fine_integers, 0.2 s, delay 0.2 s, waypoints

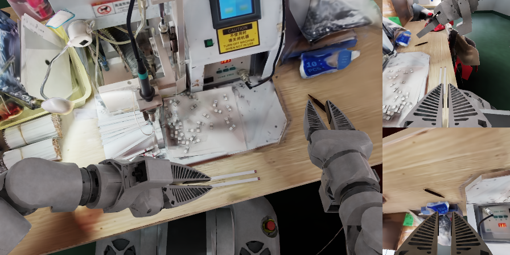R 592 -269 60, 84 -1 -55, 1 100 0, 30. L 437 -35 41, 15 -75 -64, -98 -19 -1, 10. Camera 285 -12 798, 33 0 -94, 1 -100 0
59218,-26879,5966,120,21529,-11,2988,43672,-3519,4074,18776,-15616,8888,984

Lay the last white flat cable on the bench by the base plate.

59227,-26887,6007,106,21523,-5,3138,43506,-3338,4013,18758,-15590,8807,1011
